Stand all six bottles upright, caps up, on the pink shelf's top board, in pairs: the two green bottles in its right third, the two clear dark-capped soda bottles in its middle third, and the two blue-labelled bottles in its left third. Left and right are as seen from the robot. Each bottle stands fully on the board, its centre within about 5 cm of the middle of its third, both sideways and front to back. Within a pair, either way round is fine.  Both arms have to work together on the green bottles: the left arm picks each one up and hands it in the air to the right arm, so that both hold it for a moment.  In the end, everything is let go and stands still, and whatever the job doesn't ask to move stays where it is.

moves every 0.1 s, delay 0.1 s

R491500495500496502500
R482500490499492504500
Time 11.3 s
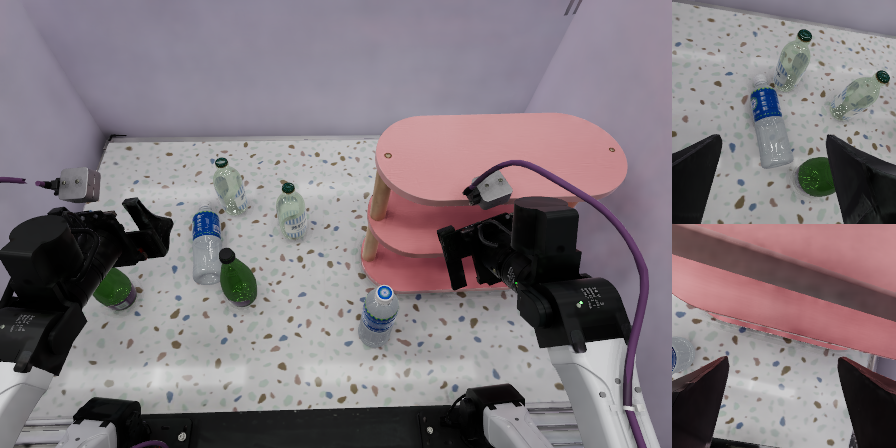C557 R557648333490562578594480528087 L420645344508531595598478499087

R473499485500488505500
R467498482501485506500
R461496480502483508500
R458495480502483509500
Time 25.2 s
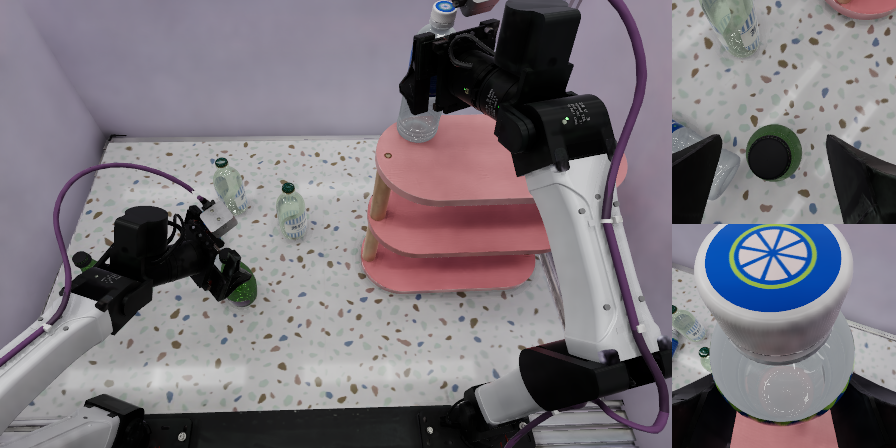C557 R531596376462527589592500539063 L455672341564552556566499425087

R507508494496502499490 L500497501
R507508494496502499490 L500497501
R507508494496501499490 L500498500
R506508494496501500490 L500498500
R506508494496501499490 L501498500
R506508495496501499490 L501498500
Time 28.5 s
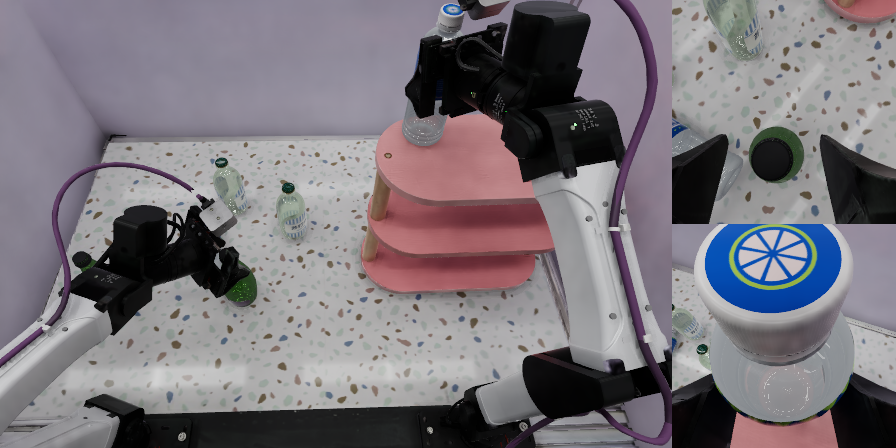C557 R533598374464530588593501538073 L455671342564551558567501425062

R499492504504500501500 L500503499499500500460
R500479505509500502500 L500504498499500500460
R500479505510500502500 L500504498499500500472
R499479505509500502500 L500504498499500500473
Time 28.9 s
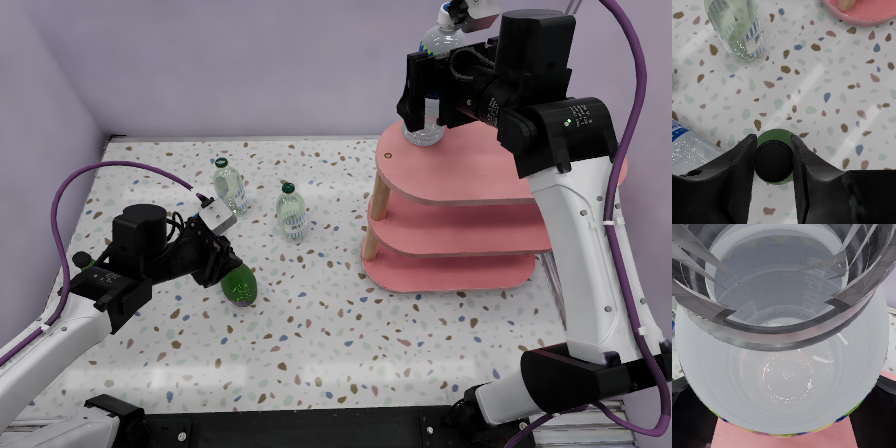C557 R533603373465538586593502537087 L455670342564550558566501425028

R498480504509500501500 L499504498499500500473
R499482504508500501500 L499504499499500500473
R503485491505499501500 L499491497498500501490
R507488479501499500500 L499477494
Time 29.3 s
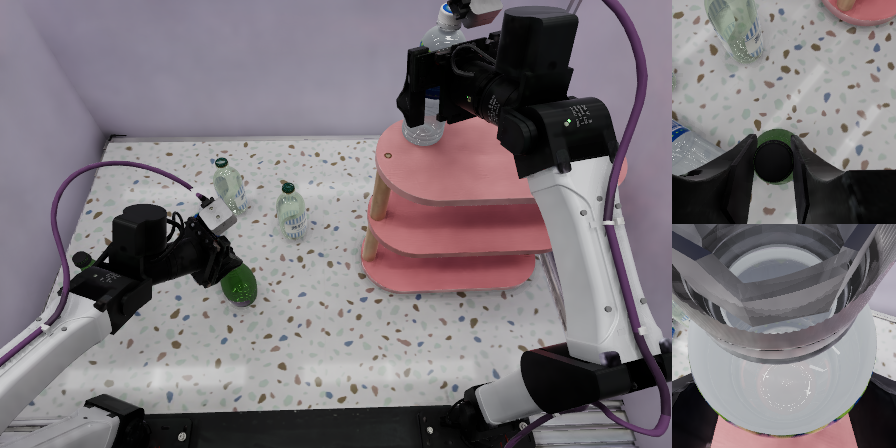C557 R533601374464534587593501537087 L455670342564550558566501425028

R509488465499498500500 L504451492500503500490
R511488456497497500500 L509425494505505498490
R510482447500495501500 L525416482509516496490
R508476441503494502500 L539414471513525494490
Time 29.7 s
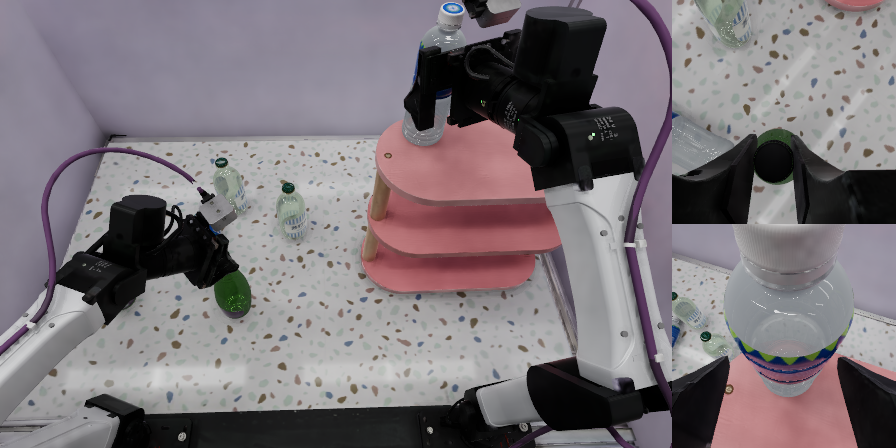C557 R535596367464531588593501538087 L455664337563558551565496424028

R487484438507487503500 L542431460511531494490
R469495438510482504500 L538447452506534495490
R452520443508477504500 L528457459504529496490
R441530452507474505500 L522459470504525496490
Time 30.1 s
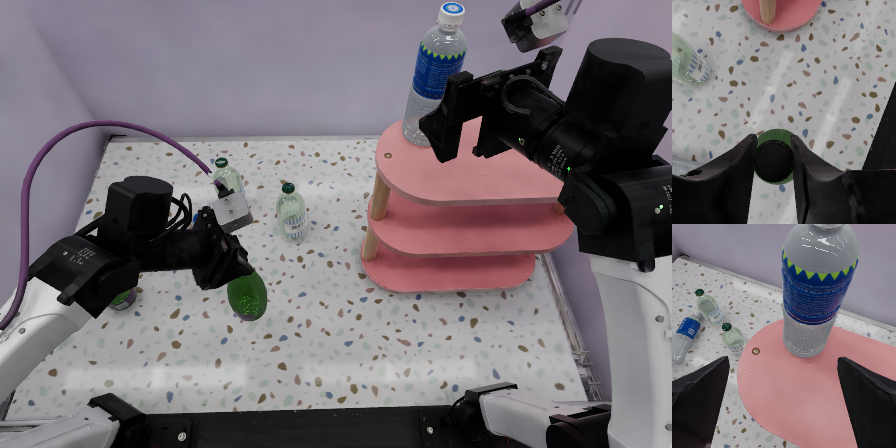C557 R534590348455521587589501546087 L466650326576556533542496409028

R438534459507472506500 L519462482506519495490
R438534463507472507500 L518464488507516494490
R437535463508470508500 L516466493508512493490
R437534461510468509500 L515467496508509493490
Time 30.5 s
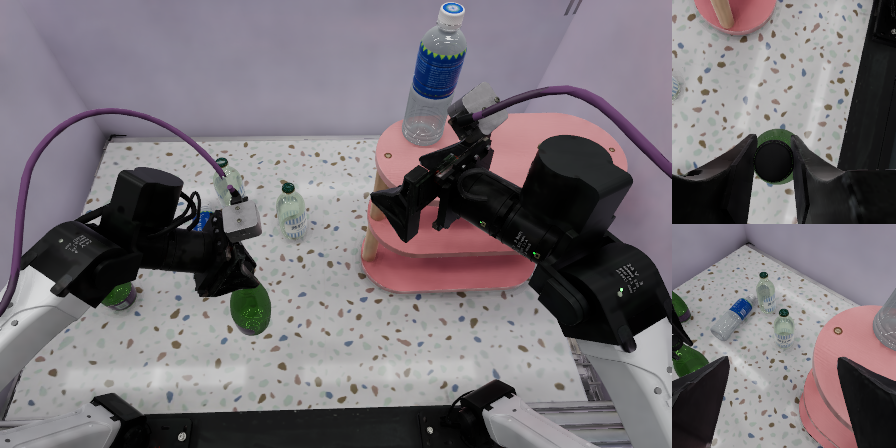C557 R514604330428514568569500572087 L470646319579558518527493404028

R440536462511465510500 L513468500509507492490
R442539463512463510500 L511470502509505492490
R450543469513462510500 L509471503509504492490
R456547473514461510500 L509472503508504492490
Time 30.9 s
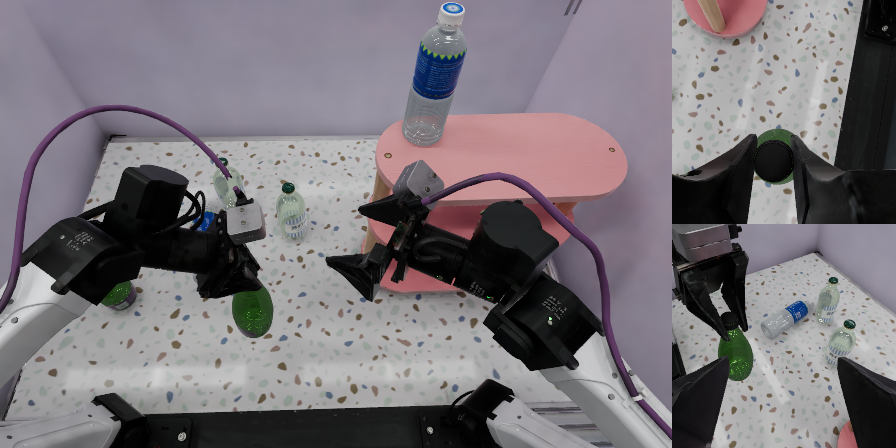C557 R498621319409504542542498591087 L471645318580558516524493403028

R465551480513464508500 L509471504509504492490
R471554487512466507500 L509471504509504492490
R480553496508473505500 L508473504508504492490
R485555501504477503500 L507480503506503494490
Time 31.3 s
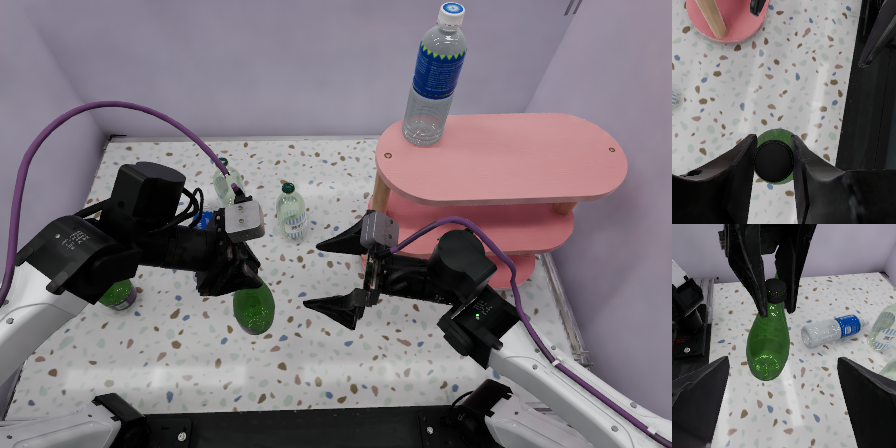C557 R489639316401498515515495599087 L472642318581556516523496403028

R491545500501483501500 L505489503504502496490
R494537501499487500500 L502495503503500498490
R498533501496492498500 L501498502
R499534502492495496500 L500499502
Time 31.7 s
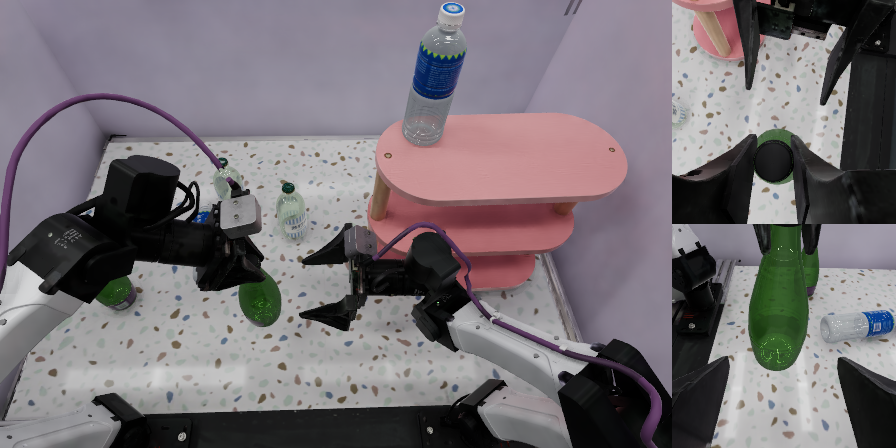C557 R485654318400498500500495600087 L474638318584552516520498402028

R501529501492497496500
R502522499492498497500
R503515498494499498500
R503512498494499498500 L499502500
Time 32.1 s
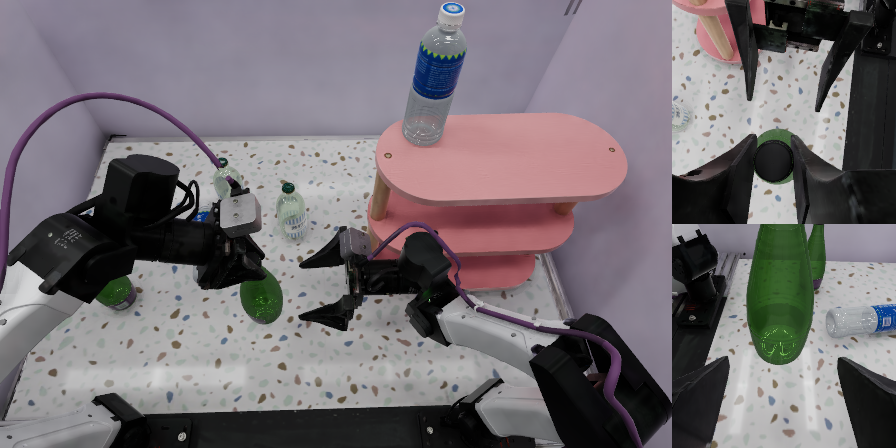C557 R484658319400499497497496600087 L474638319584551517520499402028

R503514498494499497500 L499502500
R503515498493499496500 L498502500
R503514498494500496500 L498502501
R502511498495500497500 L498503501
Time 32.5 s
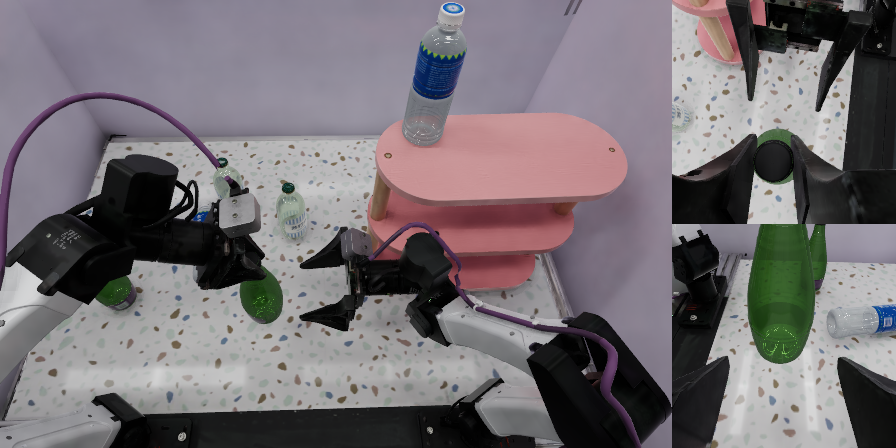C557 R485659319400499496496497600087 L474637319584551517520500402028

R501508498496500498500 L499503500
R501505499497500499500 L499504501
R500503500 L499503501
L499503501
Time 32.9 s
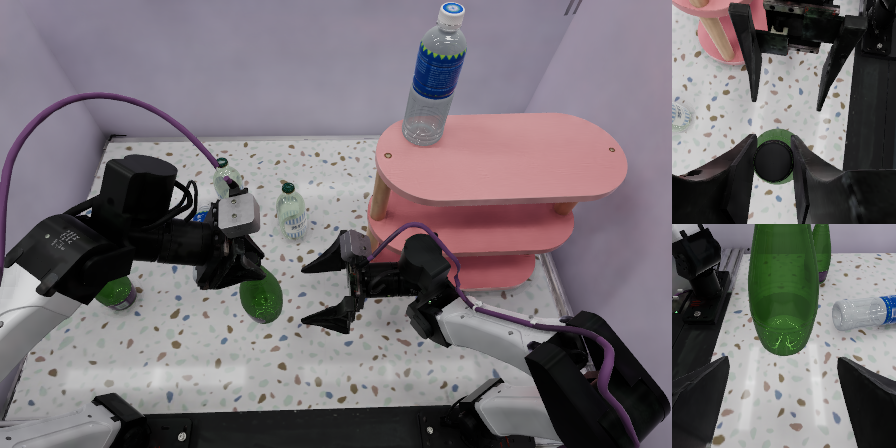C557 R485661318400501496496502600087 L474637319584551517520500402028

L499503500
L499503500
L500503500
L500503500
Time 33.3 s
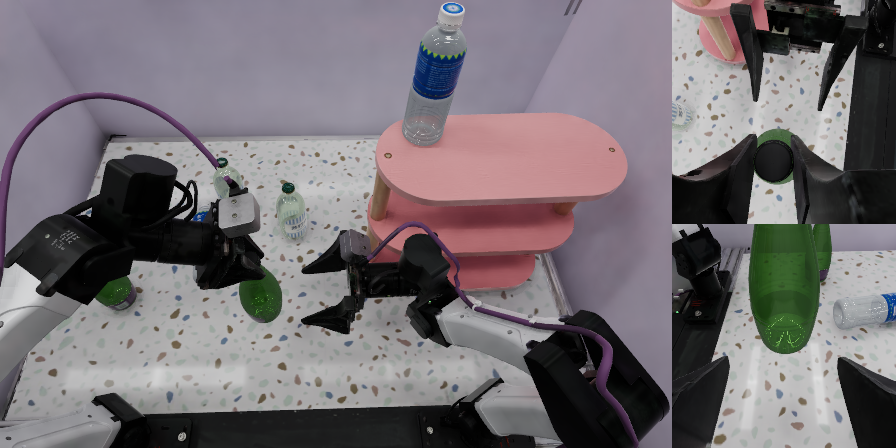C557 R485662318400501496496502600087 L474637319584551518521500402028

L500503499
R487499507502504501500 L500503499
R475499513503507501500
R458500511503506501500
R445495509504504502500
R448486508507502504500
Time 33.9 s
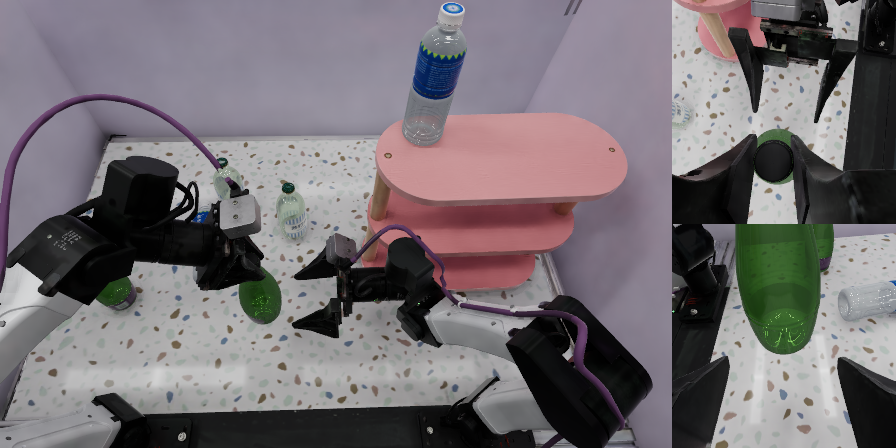C557 R477668318400506497498508600087 L474638319584552517521500402028

R455482507507501505500
R469480505507501505500
R475479503507500506500
R482479503507500506500
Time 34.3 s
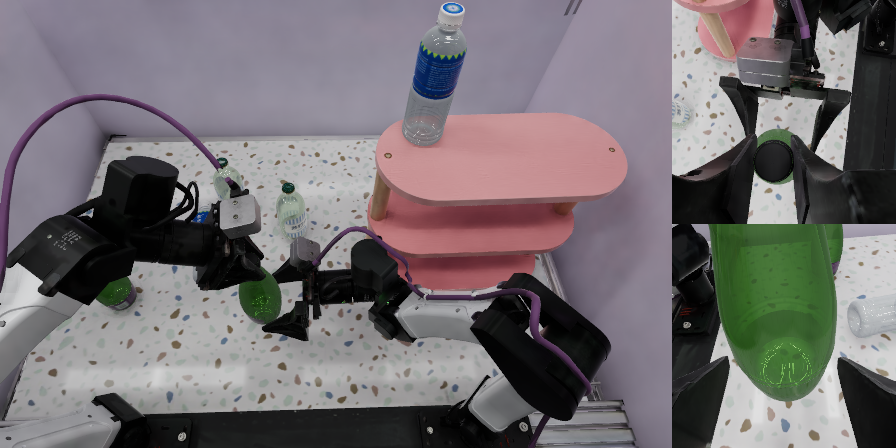C557 R467669317400507496497508600087 L474638319584552517521500402028

R487480504507500506500
R490480505507501505500
R491479505507501506500
R491478505507501506500
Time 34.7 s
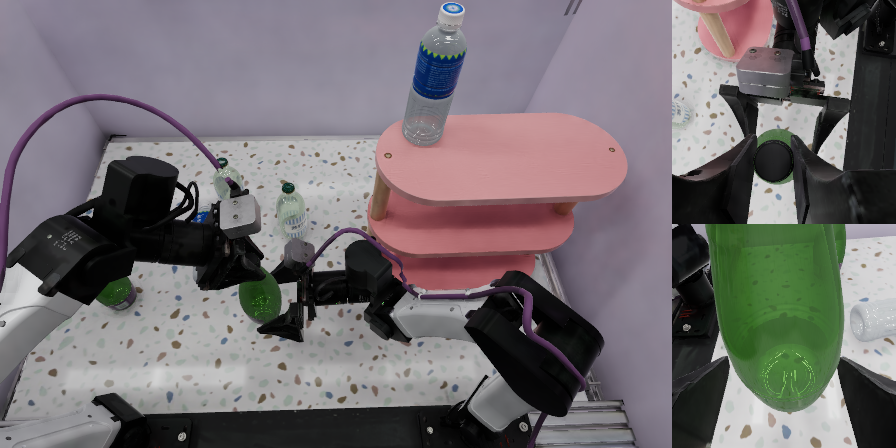C557 R466669317400507496497508600087 L474638319584552517521500402028

R491478504507500506500
R492480503506500505500
R495487502505500504500
R498494501503500502500
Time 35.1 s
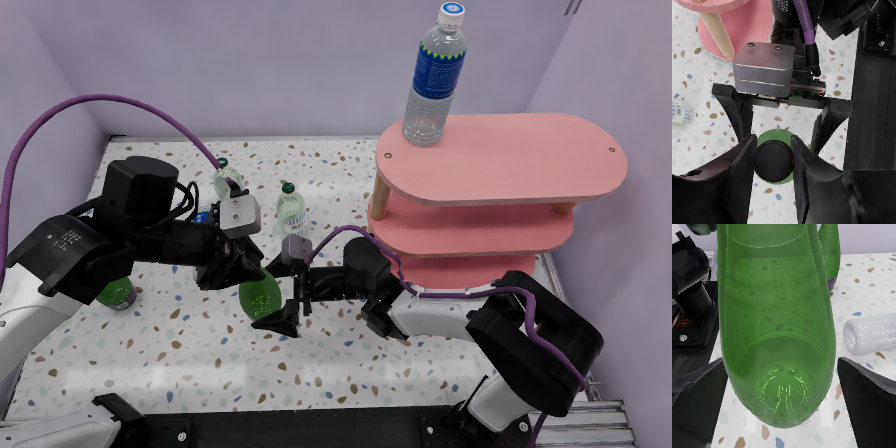C557 R464664318400502496496503600087 L474638319584552517521500402028

hold
hold
hold
hold
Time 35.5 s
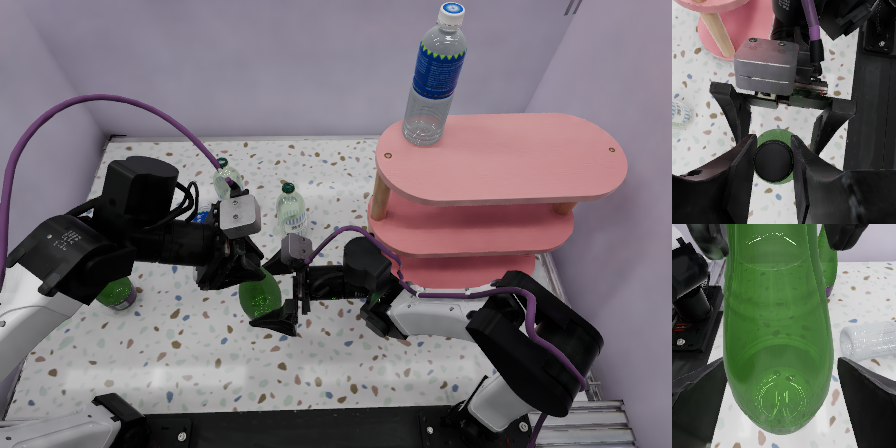C557 R463664318400501496496502600087 L474638319584552517521500402028

hold
hold
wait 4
R501501500499500499460
R500502499499500499460
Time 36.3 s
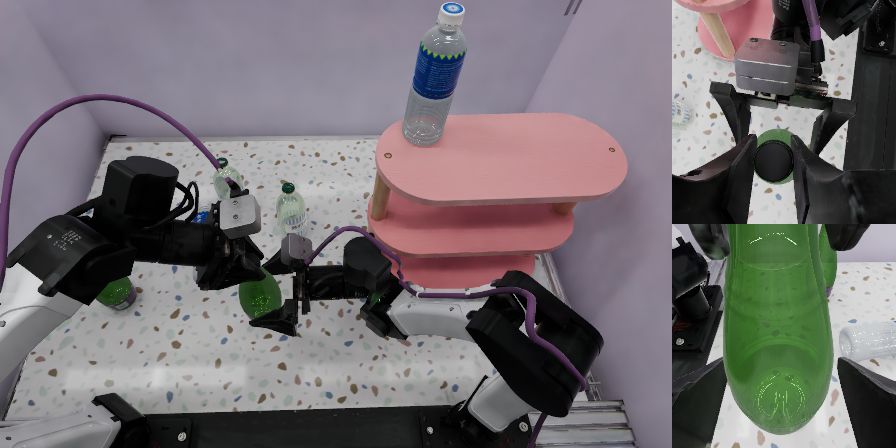C557 R463664318400501496496501600082 L474638319584552517521500402028

R500502500499500499460
R501501501499501499460
R501501501499501499460
R501501501499501499460
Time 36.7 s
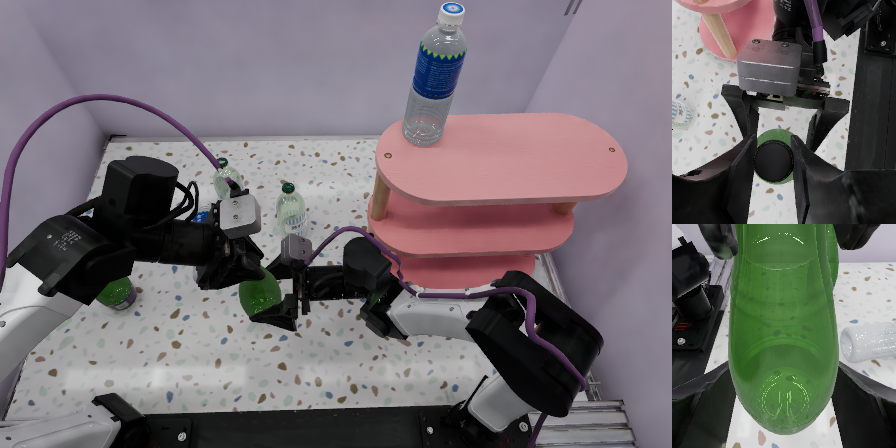C557 R463664318400501496496501600068 L474638319584552518521500402028

hold
hold
hold
hold
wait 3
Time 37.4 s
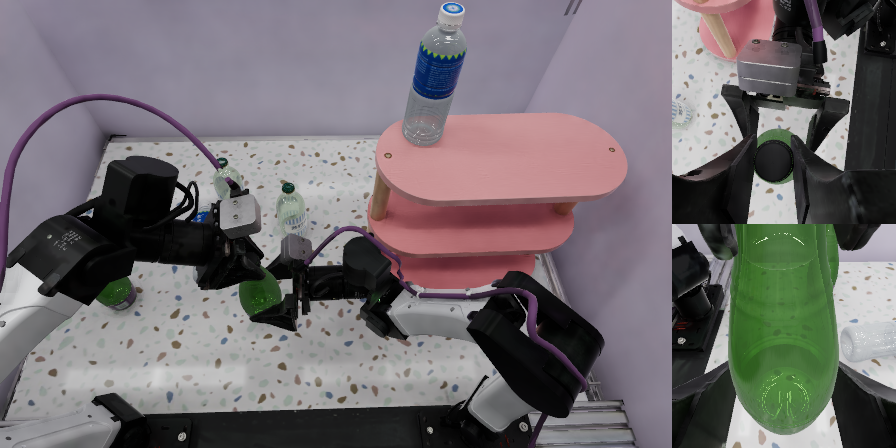C557 R463664318400502496496501600068 L474638319584552518521500402028

hold
L500500500500501500540
L500500500500501500540
L500500499500501500540
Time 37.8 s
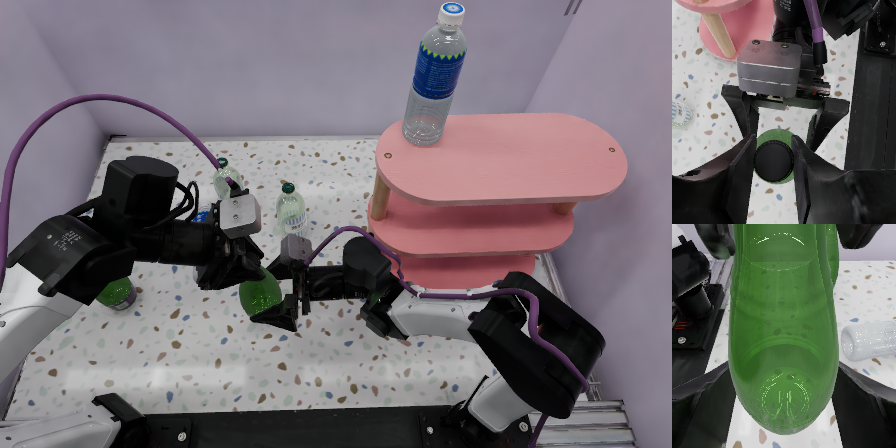C557 R464665318400504497497504600068 L474637319585550518520501402047

R498489499504498505490 L498506499497500502523
R497480498508497509490 L497510500496499504519
R496478498508497509490 L497511500496499504513
R496478498508497509490 L497511500496499504500
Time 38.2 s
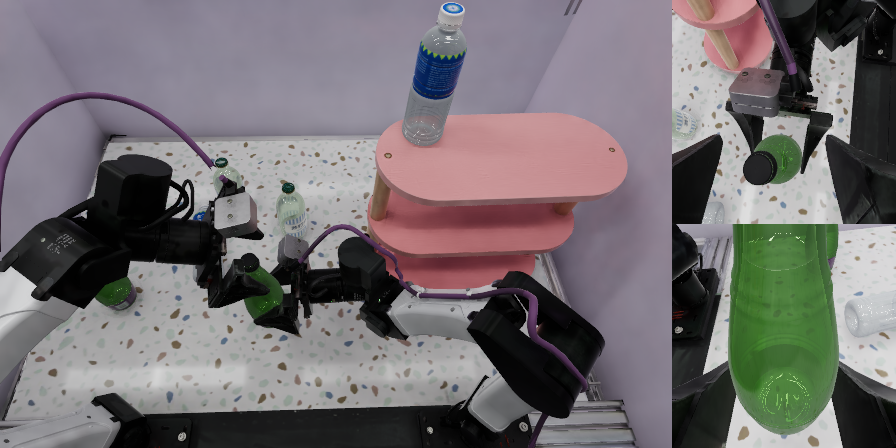C557 R465670319401510499500509600068 L475635319586548518519502402086

R496478498508497509490 L497509500497499503500
R497479499508497509490 L497506500498499503500
R497482500507498508490 L485502489496502503500
R498486500505499506490 L474499479494506504500
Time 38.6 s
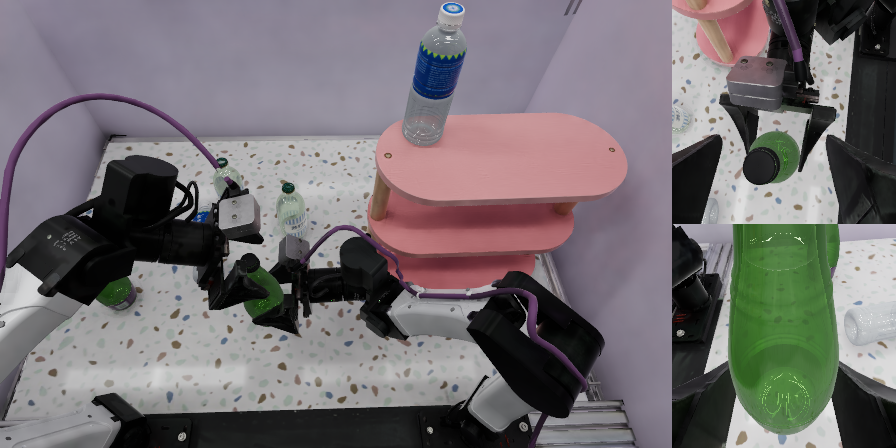C557 R464667318400507497498506600068 L474637318585550516519499402086

R498490501503500504490 L463489477495506502500
R499495501 L458479476498507500500
R500498502 L461471488502502498500
L466468498505499497500
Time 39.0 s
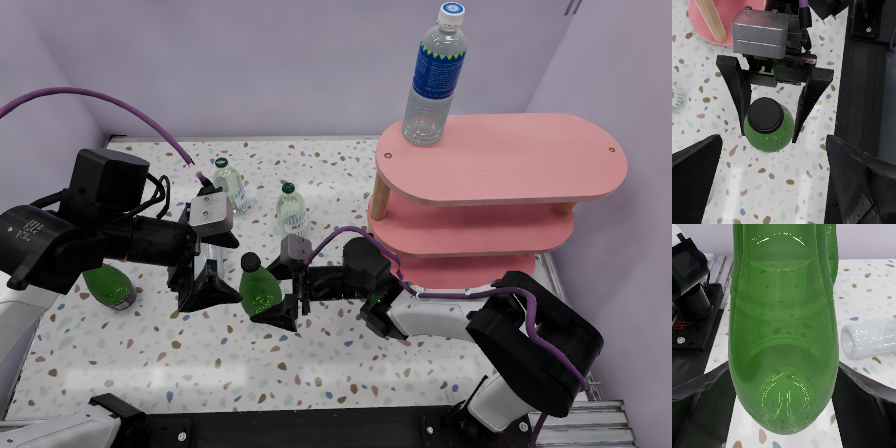C557 R463664318400502496496502600068 L464634316583554514519496402086

R501502502 L479479499504499497500
R500502501 L490491497
R500502501 L499501494499503499500
R500502501 L501501495499503499500
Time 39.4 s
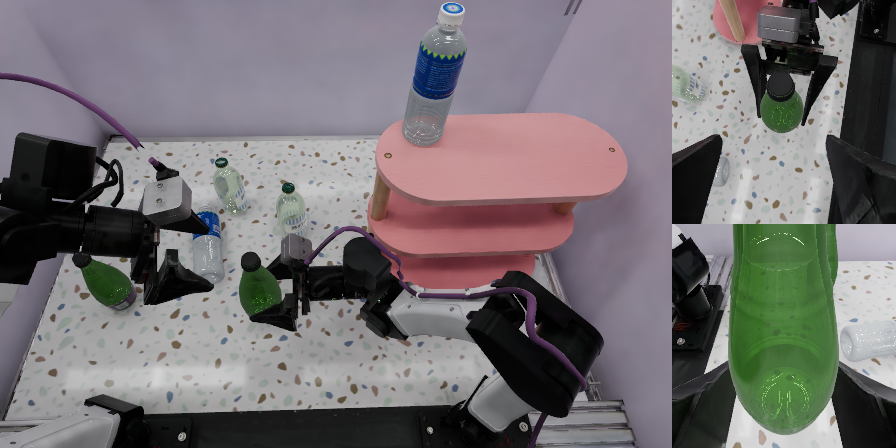C557 R463664318400502496496502600068 L457627317583552519523500403086

R501502501 L501500496
R500502501 L501500497
R500502501 L501500498
hold
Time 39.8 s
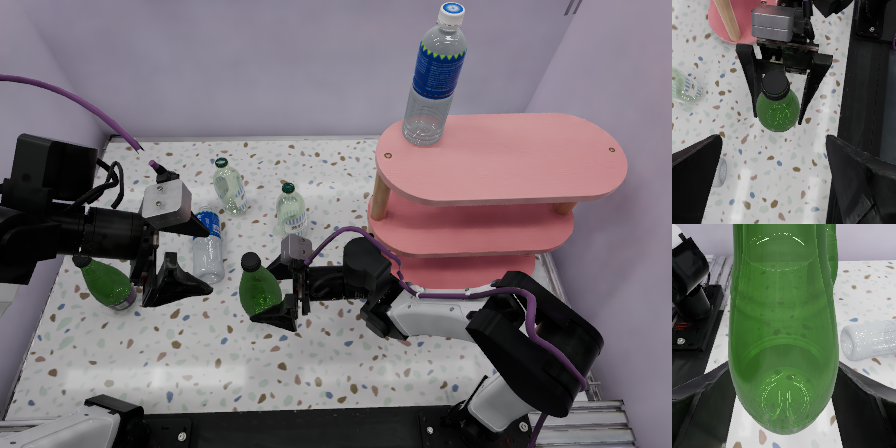C557 R463664318400502496496502600068 L457627316584551518521500402086

hold
hold
hold
hold
